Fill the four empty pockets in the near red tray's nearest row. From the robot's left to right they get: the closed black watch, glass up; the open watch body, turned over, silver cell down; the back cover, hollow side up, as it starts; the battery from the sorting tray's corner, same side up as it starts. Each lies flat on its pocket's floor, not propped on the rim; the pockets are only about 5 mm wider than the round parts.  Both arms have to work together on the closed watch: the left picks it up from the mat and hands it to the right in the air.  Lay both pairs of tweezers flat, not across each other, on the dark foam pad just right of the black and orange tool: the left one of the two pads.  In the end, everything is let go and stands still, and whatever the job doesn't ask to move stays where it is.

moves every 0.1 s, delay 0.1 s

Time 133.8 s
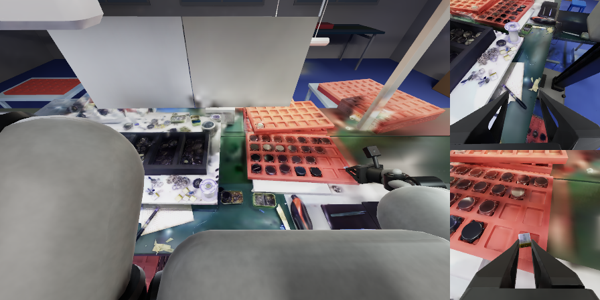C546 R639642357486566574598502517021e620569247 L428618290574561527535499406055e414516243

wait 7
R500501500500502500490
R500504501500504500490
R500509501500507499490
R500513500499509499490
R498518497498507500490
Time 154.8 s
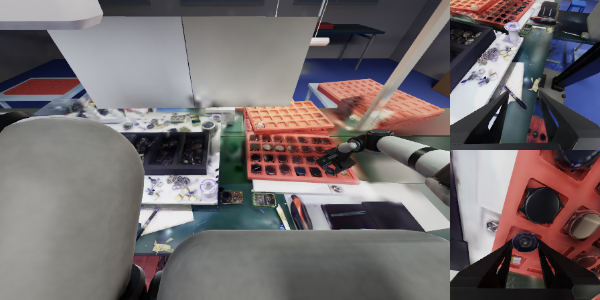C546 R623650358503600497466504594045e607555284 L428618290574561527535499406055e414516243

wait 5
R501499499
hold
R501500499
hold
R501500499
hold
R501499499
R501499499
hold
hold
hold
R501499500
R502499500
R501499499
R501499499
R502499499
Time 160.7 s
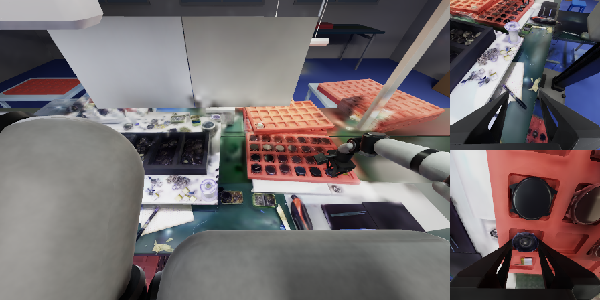C546 R623651357504600495496505600045e609554282 L428618290574561527535499406055e414516243

hold
hold
hold
hold
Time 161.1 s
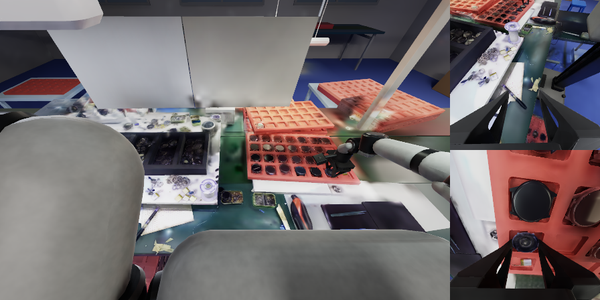C546 R623651357503600495496505600045e609554282 L428618290574561527535499406055e414516243

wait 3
R500500500500500500514
R500500501500499500506
hold
hold
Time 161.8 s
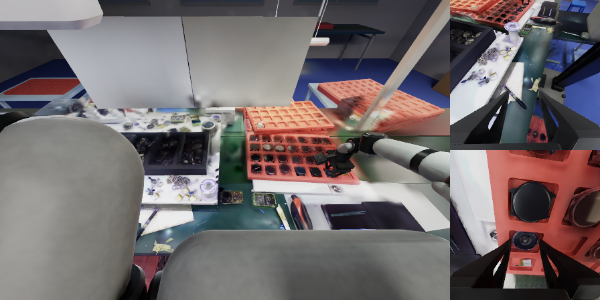C546 R623651357503600496496504600051e609554282 L428618290574561527535499406055e414516243

hold
hold
R499497500
R499495500
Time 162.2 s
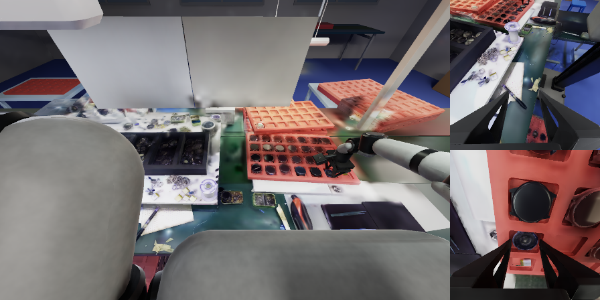C546 R623651357504600495495505600051e609554282 L428618290574561527535499406055e414516243

R500486501500500500509
R500478501500500500509
R503467503501501500515
R506460503501502499510
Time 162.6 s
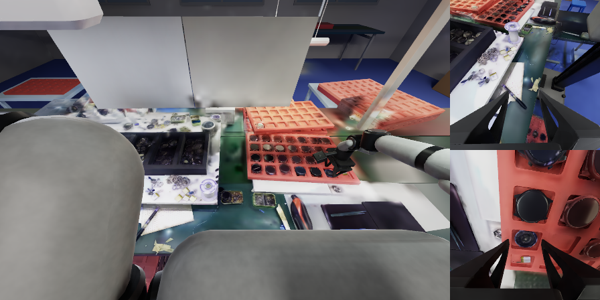C546 R621645357502600495494505600063e611550280 L428618290574561527535499406055e414516243

R506459503501502498507
R505461503
R504471502
R504480501
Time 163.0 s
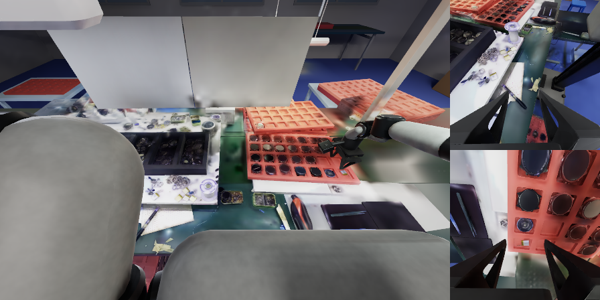C546 R622630358503600496494504600069e613542278 L428618290574561527535499406055e414516243

R502491499
R501497499
R502499499
R502499500
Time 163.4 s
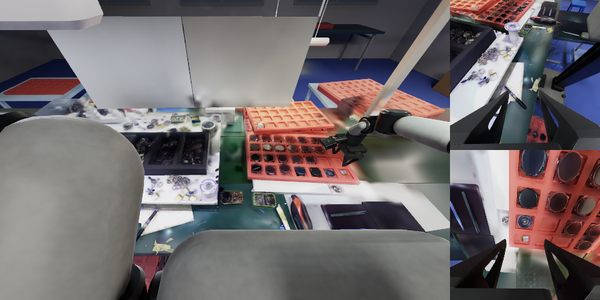C546 R622629358503600496494504600069e614541277 L428618290574561527535499406055e414516243

R502499500
R502499500
R502499500
hold
hold
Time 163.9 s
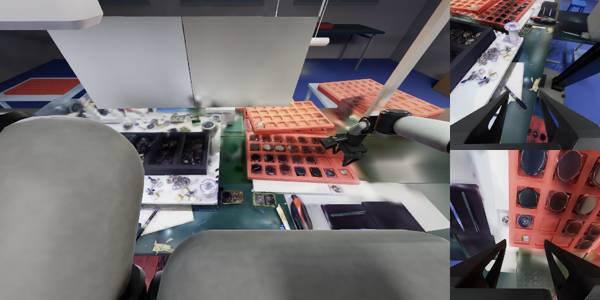C546 R622629358504600496495504600069e614541277 L428618290574561527535499406055e414516243

hold
hold
hold
hold
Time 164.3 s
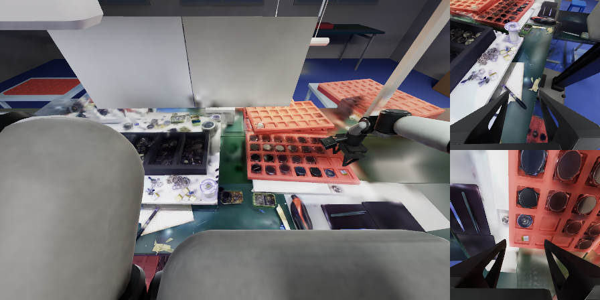C546 R622628358504600496495504600069e614541277 L428618290574561527535499406055e414516243

hold
hold
hold
hold
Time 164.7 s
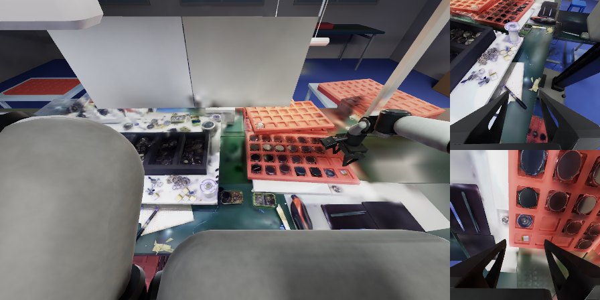C546 R622628358504600496495504600069e614541277 L428618290574561527535499406055e414516243

hold
hold
hold
hold
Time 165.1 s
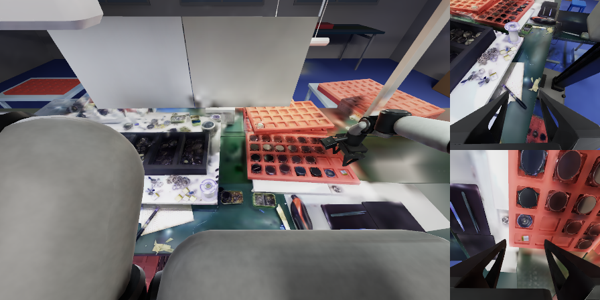C546 R622628358504600496495504600069e614541277 L428618290574561527535499406055e414516243

done
